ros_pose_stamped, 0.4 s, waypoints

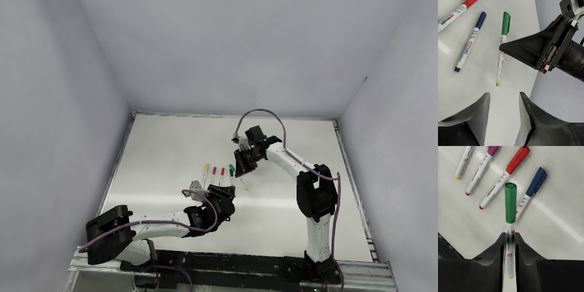R 355 -27 82, 5 56 -83, 50 -73 -46, 9. L 246 8 137, 89 -16 -43, 37 -33 87, 33. Camera -118 25 978, 57 4 -82, 5 -100 -1
right_pose: {position: {x: 0.3549, y: -0.0274, z: 0.0824}, orientation: {x: -0.926, y: -0.241, z: -0.100, w: 0.274}}
right_gripper: {position: 0.0090}
left_pose: {position: {x: 0.2460, y: 0.0083, z: 0.1373}, orientation: {x: 0.714, y: 0.454, z: 0.393, w: 0.360}}
left_gripper: {position: 0.0329}

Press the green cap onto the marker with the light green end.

right_pose: {position: {x: 0.3673, y: -0.0421, z: 0.0428}, orientation: {x: -0.977, y: -0.068, z: -0.197, w: 0.038}}
right_gripper: {position: 0.0000}
left_pose: {position: {x: 0.2544, y: 0.0503, z: 0.1261}, orientation: {x: 0.696, y: 0.477, z: 0.441, w: 0.307}}
left_gripper: {position: 0.0321}
